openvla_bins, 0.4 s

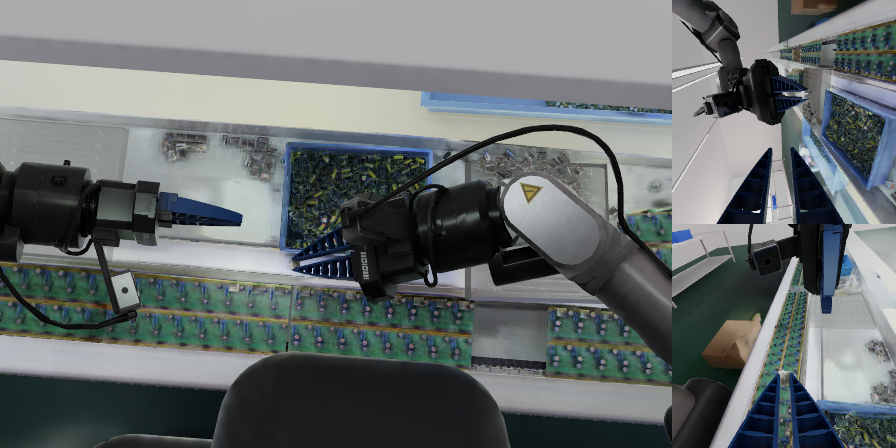R -36 45 974, -90 23 38, -11 -95 30, 9. L -118 -7 941, 98 11 15, -17 18 97, 18. Camera 1127, 0 -20 -98

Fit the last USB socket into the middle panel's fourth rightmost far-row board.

97 140 155 133 177 123 0 104 114 134 131 97 135 45
